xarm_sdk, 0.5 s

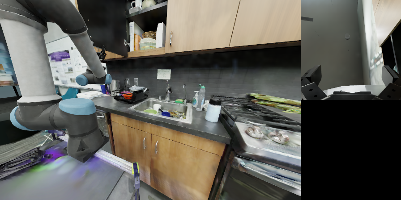R 297 177 513, -1 -53 85, 100 -3 0, 85. Camera -223 -415 302, 91 33 -27, 34 -94 2
arm.set_servo_cartesian([296.7, 177.1, 512.8, 0.0, 31.8, -91.5])
arm.set_gripper_position(848)

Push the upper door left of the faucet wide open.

arm.set_servo_cartesian([297.3, 213.8, 442.7, 0.0, 31.6, -91.6])
arm.set_gripper_position(850)
